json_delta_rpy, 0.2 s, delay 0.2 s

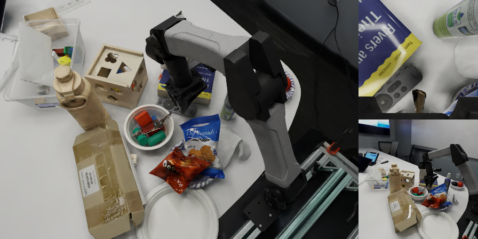R 376 37 72, -27 -14 -95, -96 14 25, 40. Camera 102 268 701, 34 -29 -89, -64 -77 0

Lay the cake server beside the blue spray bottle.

{"arm": {"grip": 0.00}}
